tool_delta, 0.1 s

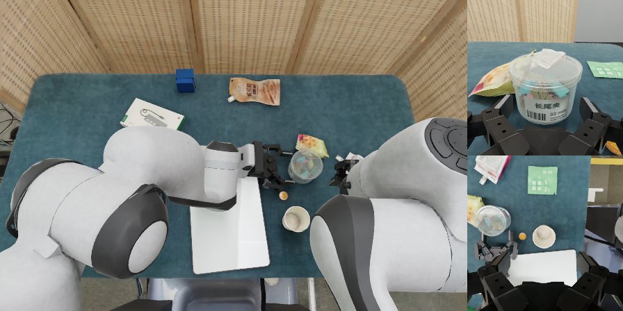R 229 566 109, 1 100 1, 0 1 -100, 85. L 204 835 279, 96 28 1, 1 1 -100, 85. Camera 869, 2 93 36, 100 -2 0

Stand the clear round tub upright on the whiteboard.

L505496516500500499500
